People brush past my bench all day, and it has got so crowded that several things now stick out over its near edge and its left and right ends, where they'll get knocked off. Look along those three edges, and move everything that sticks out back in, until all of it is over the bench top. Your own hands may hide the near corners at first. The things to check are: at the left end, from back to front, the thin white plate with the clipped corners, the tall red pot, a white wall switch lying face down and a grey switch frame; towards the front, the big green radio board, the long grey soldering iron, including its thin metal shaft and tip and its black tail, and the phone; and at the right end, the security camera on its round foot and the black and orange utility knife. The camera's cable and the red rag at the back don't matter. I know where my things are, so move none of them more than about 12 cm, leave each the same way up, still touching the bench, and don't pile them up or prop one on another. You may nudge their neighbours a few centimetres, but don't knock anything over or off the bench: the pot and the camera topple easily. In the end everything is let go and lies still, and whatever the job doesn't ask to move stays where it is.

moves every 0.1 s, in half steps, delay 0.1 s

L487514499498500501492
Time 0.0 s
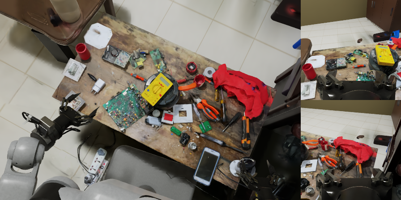C576 R596755258507559581600499492088e551700117 L445749313548555568581502441088e394706172

L477528498495500503492
L460546496491500506488
L451556496491502506492e463472516
L454552498491502506495e461470516
L455554495489500507492
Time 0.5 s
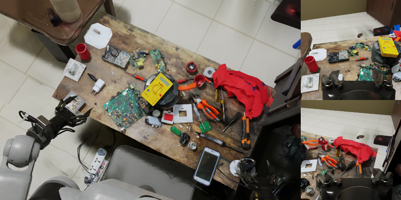C576 R596755258507559581600499492088e551700117 L438758312547560565580502440076e390704174

L455556495491500506492
L453558494491502506494
L451558494489502505491e471482522
L449560495489500507493e467482525
L451558494489500507495
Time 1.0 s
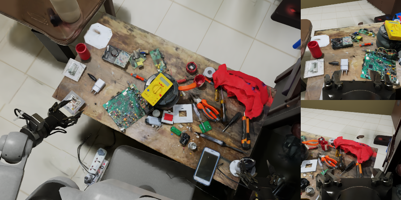C576 R596755258507559581600499492088e551700117 L427771312545567559579501439065e383701179

L453558494489500507492
L451558496491502506492
L453556496491502504494
L451556496491500506491
L451558496491500506493
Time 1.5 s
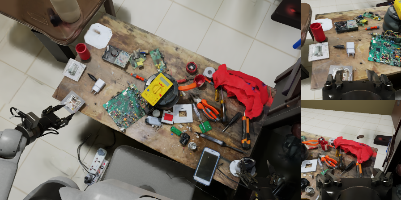C576 R596755258507559581600499492088e551700117 L415785310541574553579500438054e378699185

L455556495491502506495
L471532499495502503500e485496522
L477526500495500503500
L477530498495500503500
L474530496495500503500
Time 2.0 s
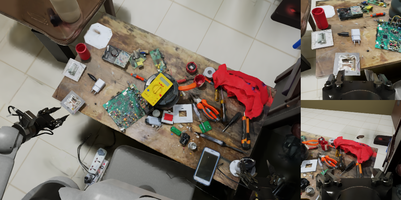C576 R596755258507559581600499492088e551700117 L406795310539578548578500437049e375699190

L479524497
L483520498497502503500
L487516499
L490512501
L491512498498500501500
